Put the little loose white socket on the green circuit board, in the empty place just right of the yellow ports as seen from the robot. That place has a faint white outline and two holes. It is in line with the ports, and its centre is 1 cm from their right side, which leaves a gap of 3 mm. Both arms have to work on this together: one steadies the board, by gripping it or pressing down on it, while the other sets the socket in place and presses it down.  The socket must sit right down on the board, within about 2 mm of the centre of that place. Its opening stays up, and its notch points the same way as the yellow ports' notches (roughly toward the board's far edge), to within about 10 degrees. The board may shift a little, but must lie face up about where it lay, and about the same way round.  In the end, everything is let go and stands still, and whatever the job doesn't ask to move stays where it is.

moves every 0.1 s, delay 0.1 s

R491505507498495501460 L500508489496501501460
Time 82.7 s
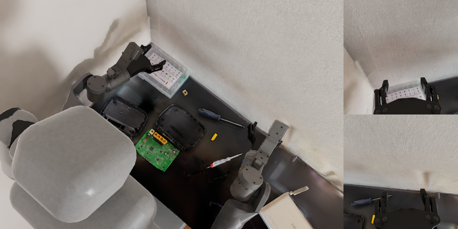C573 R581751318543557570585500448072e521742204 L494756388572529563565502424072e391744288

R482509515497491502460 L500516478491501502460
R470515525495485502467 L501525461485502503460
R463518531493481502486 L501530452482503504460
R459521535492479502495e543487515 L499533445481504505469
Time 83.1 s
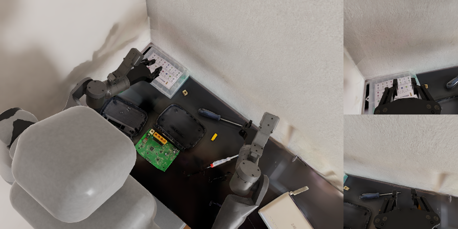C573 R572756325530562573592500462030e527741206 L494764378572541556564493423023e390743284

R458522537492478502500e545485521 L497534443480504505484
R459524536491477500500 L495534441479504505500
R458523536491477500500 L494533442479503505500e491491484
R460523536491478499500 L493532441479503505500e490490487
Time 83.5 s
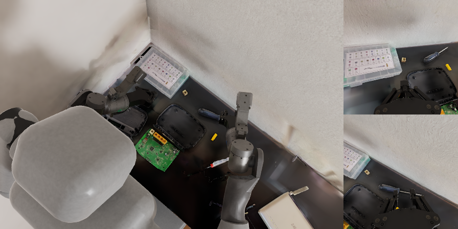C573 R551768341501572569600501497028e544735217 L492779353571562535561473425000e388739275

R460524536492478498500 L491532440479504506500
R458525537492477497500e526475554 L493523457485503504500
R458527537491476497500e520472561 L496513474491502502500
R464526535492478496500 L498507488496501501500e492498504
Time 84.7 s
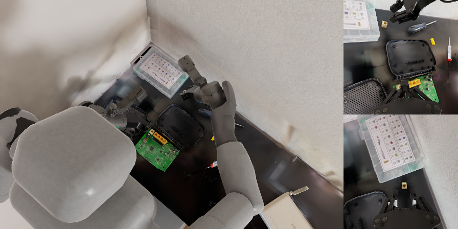C573 R519791367472587542583500556028e550718262 L489789334568572517560460430000e383736274

hold
hold
hold
hold
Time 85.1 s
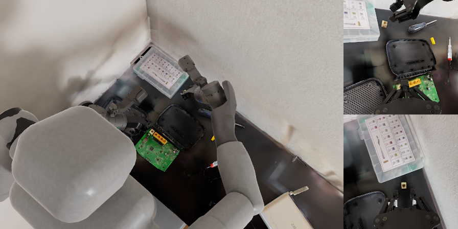C573 R519791368472587542583500556028e550718262 L489789334568572517559460430000e383736274

hold
hold
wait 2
R498505502 L505502492496496499500
R497510504 L510504484493493498500
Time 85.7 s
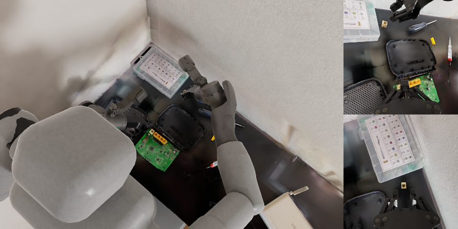C573 R519791368472587542583500556028e549718262 L489789334567572517560460431000e383736274

R497513504 L511510480491491497500
R497515503 L509515483491491498500e506498489
R498515502 L505519488491492499500e502500497
R498513501 L502519493493494499500
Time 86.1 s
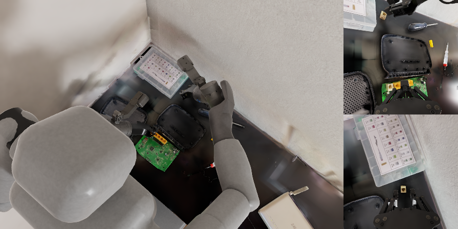C573 R518795370472586542583500556028e547718265 L493793328568572517566451444000e387736268

R499510501 L501515498495494499500
R498510501 L500510499497497499500
R498511501 L500507500e491501512
R499511500 L499506500e488501515
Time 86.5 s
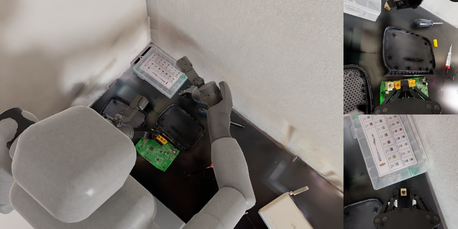C573 R517799371472586542583500556028e545719266 L494798327568572517569446451000e388736267

R499506500 L499504500
R499506500 L499502499
R499507500 L498503499
R499509500 L498504499e493499508
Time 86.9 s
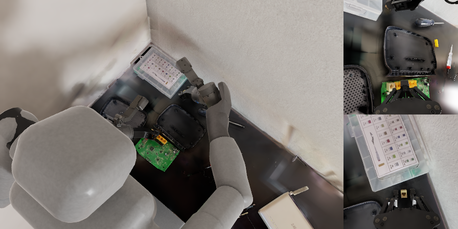C573 R517802371472586542583500556028e543719267 L494799327568571517568446450000e385736271

R499508500 L498504498e492499509
R499506500499500500472 L497504498
R499503499500500500472 L497504498
R499501500500500500484 L497504498
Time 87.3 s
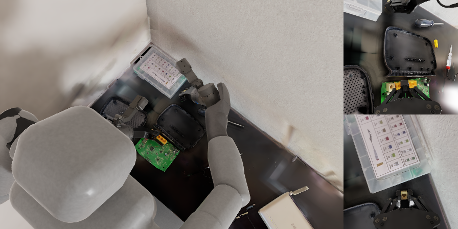C573 R517804371472587541583500556014e542720268 L494799327569571517568446450000e384736273

R500501500500500500489 L497504498
R500501499500500500488 L498504498
R500500499500500500489 L498504498
L498503499
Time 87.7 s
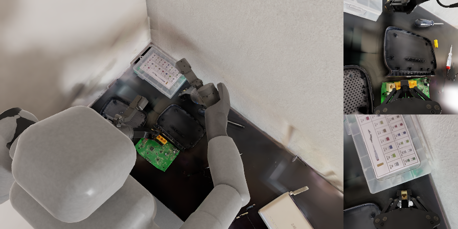C573 R517804371472587541583500556012e542720268 L494799327569571517568446450000e384736273

L498503499
L498503498
L498503498
L498503499
L498503499
L498503498
L498503498
L498503499
L498503499
L498503498
L498503498
L498503499
R499490500 L497503498
R500480500 L497503498
R502473485501496500490 L496503497
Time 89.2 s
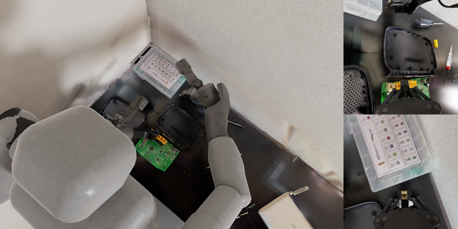C573 R517801370472587541583500556012e545719265 L494799327569571517568446450000e384736273

R504472467501493500490 L496503496
R506480450500482500490 L495503495
R503486442500472500490 L494503494
R508491440500470499490 L494503494e492496503
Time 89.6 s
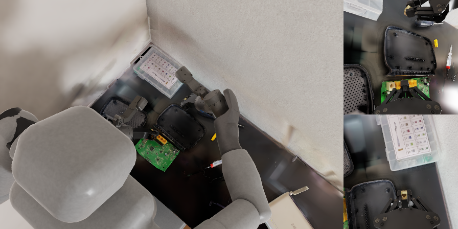C573 R517793356464586536571501570012e555716256 L493799327569571517568446451000e383736273

R508493440500470499490 L495503495e492497504
R508495439500470499490 L496503496
R508496440500470499490 L497503497
R508499440500470499490 L497503497
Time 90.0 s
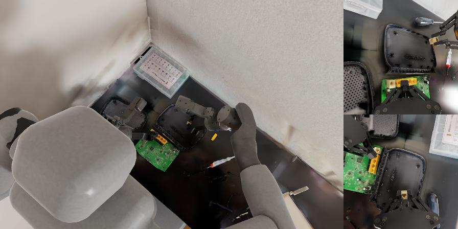C573 R519791331453586517534500594012e566708245 L493799326569571517568446450000e381735274

R508501439500470500490 L497503497
R508508440499470500490 L497503497
R508514442499470499490 L497503497
R504522460499475499490 L497503497
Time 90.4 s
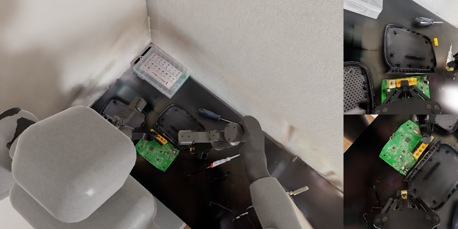C573 R522794303450587493485499599012e569704239 L493799326569571517568446450000e381735274

R503527478499480500490e497499517 L497503497
R500523490499487500490e496498520 L497503497
R503516497500493499490 L497503497
R502509500 L497503497
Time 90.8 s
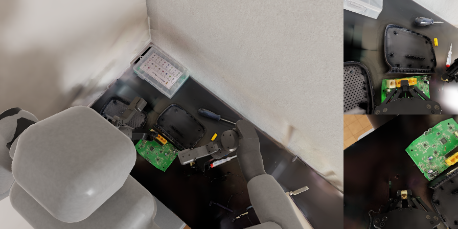C573 R522802297453586483467500594012e569704241 L493799326569571517568446450000e381735274

R500505500 L497503497
R499503499e501494507 L497503497
R500502500e501492508 L497503497
R503500501 L497503497
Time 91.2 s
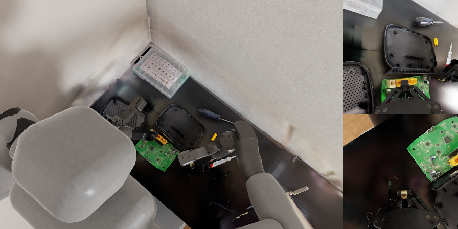C573 R522804297453586483465500594012e568703243 L493799326569571517568446450000e381735274

R502500501 L497503497
L497503497
L497503497
L497503497
L497503497
L497503497
L497503497
L497503497
L497503497
L497503497
L497503497
L497503497
R500500500500500500515 L498503498
R500500500500500500515 L498503499
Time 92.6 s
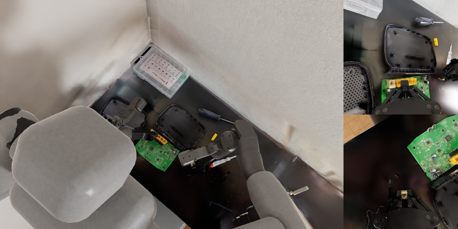C573 R523804297453587483465500594013e569702244 L493799326569571517568446450000e381735274

R501487501500504500513 L498503499
R502474502500507499500 L499503499
R504479502501518497500e512482477 L499503499
R502491501501528495500e511488468 L498503499
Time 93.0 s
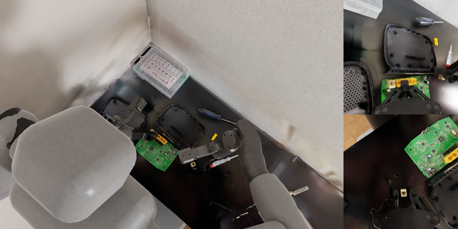C573 R523797299453587490479499598026e571699239 L493799326568571517568446450000e381735274

R502497496500531495500 L498503499
R498497497500531496500 L498503499
R498497497499531496500 L498503499
R498497496498531496500 L498503499
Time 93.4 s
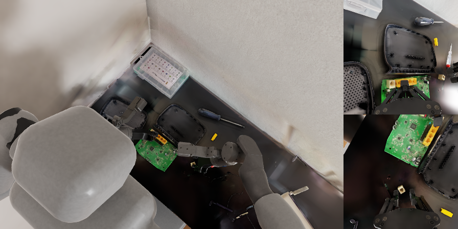C573 R524797299459591508519500598026e573697228 L493799326568571517568446450000e381735274

R498497496498531496500 L498503499
R497498496498531496500 L498503499
R497498496497531497500 L498503499
R497498495496531498500 L498503499
